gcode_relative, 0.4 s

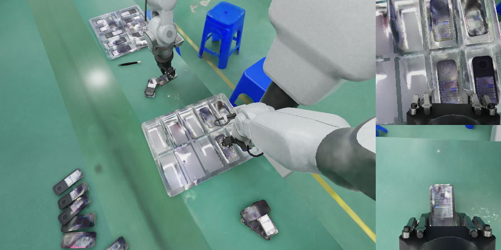R 279 -422 68, -7 -26 -96, -16 96 -24, 46. L 235 21 60, -4 -21 -98, -98 22 0, 55. Camera 522 177 755, -25 -40 -88, -85 52 0

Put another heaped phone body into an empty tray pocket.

T1 G91 G1 X1.2 Y57.4 Z7.4 A2.8 B1.6 C-23.8 S35.5
T2 G91 G1 X23.1 Y53.9 Z27.5 A0.0 B0.4 C-19.5 S53.2
